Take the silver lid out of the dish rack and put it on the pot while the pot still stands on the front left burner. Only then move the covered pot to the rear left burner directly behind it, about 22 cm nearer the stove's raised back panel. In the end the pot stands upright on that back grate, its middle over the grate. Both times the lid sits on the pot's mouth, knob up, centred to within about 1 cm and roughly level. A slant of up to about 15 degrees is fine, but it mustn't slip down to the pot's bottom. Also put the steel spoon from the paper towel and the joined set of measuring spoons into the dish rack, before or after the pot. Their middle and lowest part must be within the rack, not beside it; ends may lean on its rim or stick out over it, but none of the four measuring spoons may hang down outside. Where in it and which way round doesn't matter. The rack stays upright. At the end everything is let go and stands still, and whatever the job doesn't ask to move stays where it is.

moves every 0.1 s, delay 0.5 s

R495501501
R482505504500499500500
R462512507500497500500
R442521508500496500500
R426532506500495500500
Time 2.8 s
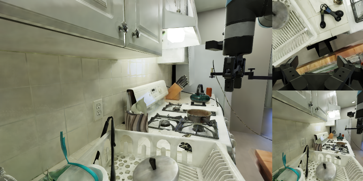C508 R581521357500600500577499564085

R416544501500495500500
R412556494499494500500
R413565485499494500500
R419572478499494499500
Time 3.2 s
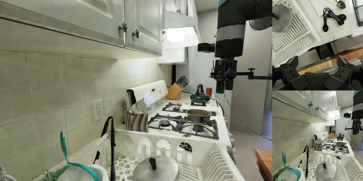C508 R572524359500600501575499566085

R429573473500495499500
R443568473500496499500
R459556476500497500500
R476537483
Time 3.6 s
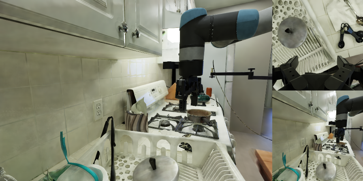C508 R542540360500600500571500571085

R491517492
R498505497
hold
hold
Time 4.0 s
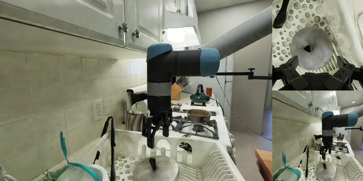C508 R517565351500600500566500575085

hold
hold
hold
R500507499500498500463
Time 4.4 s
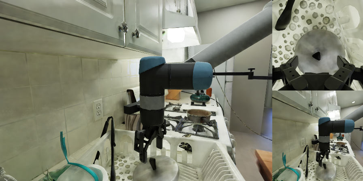C508 R512572348500600500565500576085

R499513498500496500463
R499513498500496500465
R500510498500498499481
R501508499
R501508499
R501507500
R501505500500499500460
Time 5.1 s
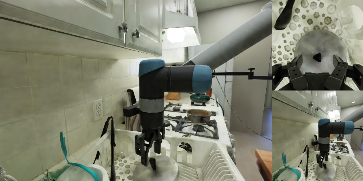C508 R512574348500600500563500577060

R501504500500499500460
R501502500500499500460
R502502500500500500470
R502501500500500500480
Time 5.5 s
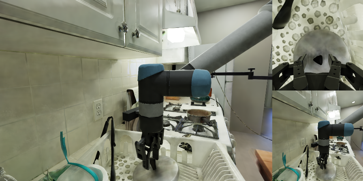C508 R512577347500600500563500578048

R502501500500500499480
R502501500500500499480
R502502500
R502502500
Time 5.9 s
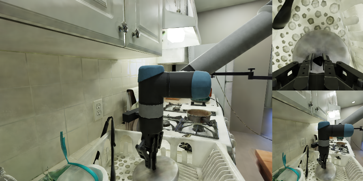C508 R511578347500600500562500579020

hold
R502501500
R503487500502500502490
R504473499504500505490
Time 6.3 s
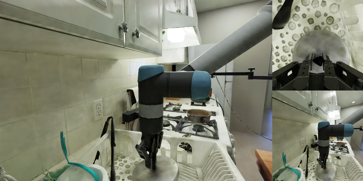C508 R511578348500600500562500579020

R506452499507500509490
R506441500509500512490
R510435506509500512490
R513437512508500510490
R520445524505500506490
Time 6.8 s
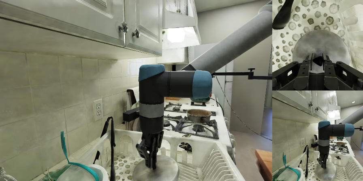C508 R512576348498600502562500578020

R525452533503500504490
R524466533
R519476525
R510489513
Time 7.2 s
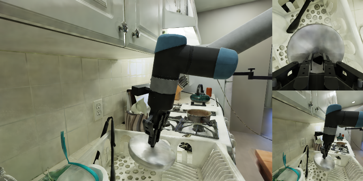C508 R514555348485598512562500579020

R505495506
hold
hold
hold
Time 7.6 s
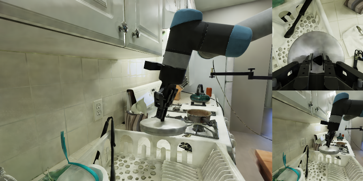C508 R522540358480597515562500579020

hold
R501501505
R504504520
R508508541500500498490
R515512562
R523516579499500498490
R533520592499500499490
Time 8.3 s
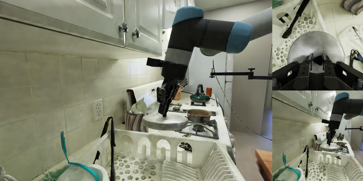C508 R524538361480597515562500579020

R544522601498500498490
R556524604
R567524603
R577524598
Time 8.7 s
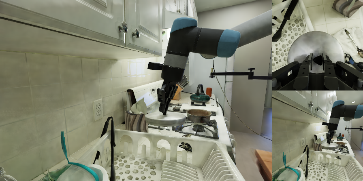C508 R528541377482597515562499579020

R584523590500500501490
R588523580
R588521567500500502490
R585519555501500502490
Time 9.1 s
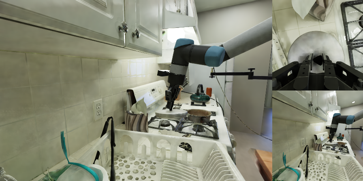C508 R545549413484598513562500579020

R577516543
R565513532502500501490
R549510522
R530506512
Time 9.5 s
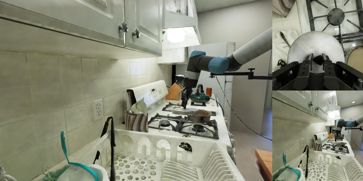C508 R580558448483598513562500579020

R513503506
R503501502
hold
hold
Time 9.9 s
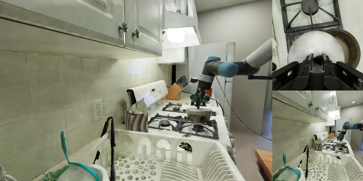C508 R603562460481597515562500578020

hold
R499501505502500501490
R499501509504500500490
R499502511505500500490
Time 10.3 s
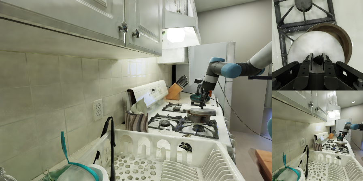C508 R608563462481597515562500579020

R499502507503500499490
R499502505503500500490
R499502506
R499502507503500500490
R498503507503500499490
R498502506503500499490
